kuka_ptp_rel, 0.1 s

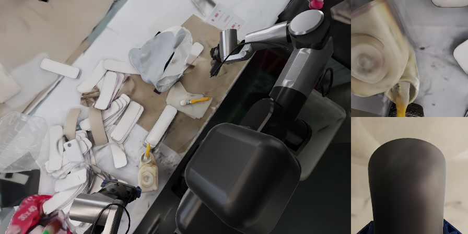R joints -28 -100 59 -108 121 -53 30, 269 -542 133, 10 -34 -93, 98 19 3, 48. L joints -93 93 -88 -136 -85 -70 97, 262 243 261, 1 1 -100, 94 33 1, 89. Camera 187 -4 1037, 9 -13 -99, -81 -58 0

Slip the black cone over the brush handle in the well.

R: PTP_REL {A1 -0.34, A2 -0.09, A3 -0.26, A4 -1.50, A5 -0.26, A6 -0.65, A7 0.49}
R: GRIP(31.1)
L: GRIP(89.6)
